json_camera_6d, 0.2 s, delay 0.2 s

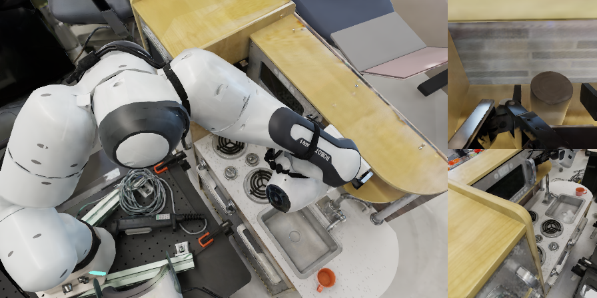R 370 18 938, 76 -27 60, 56 74 -37, 66. Camera 1149, 0 -44 -90
{"arm": {"position": [0.370, 0.018, 0.938], "rotation": [0.344, -0.614, -0.711, 0.555, 0.743, -0.373], "gripper": 0.066}}

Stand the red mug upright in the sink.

{"arm": {"position": [0.349, 0.030, 0.922], "rotation": [0.339, -0.608, -0.718, 0.556, 0.745, -0.369], "gripper": 0.066}}
